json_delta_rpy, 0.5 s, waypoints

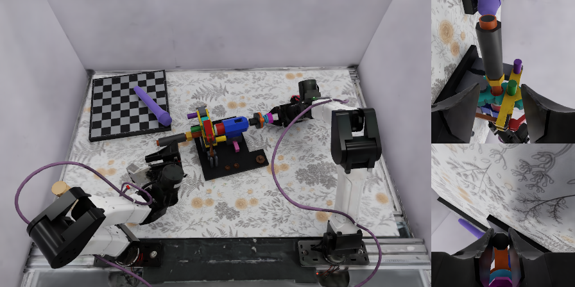R 481 -161 40, 41 47 -78, -82 -18 -54, 19. L 302 172 122, 95 19 -25, 25 6 97, 55. Camera -181 24 963, 51 2 -86, 0 -100 -2

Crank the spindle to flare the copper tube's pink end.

{"right": {"position": {"x": -50.2, "y": 0.1, "z": -19.3}, "rotation": {"roll": 1.1, "pitch": 0.8, "yaw": 3.1}, "grip": 0.05}, "left": {"position": {"x": 0.1, "y": 0.0, "z": 0.1}, "rotation": {"roll": 0.0, "pitch": 0.0, "yaw": 0.1}}}
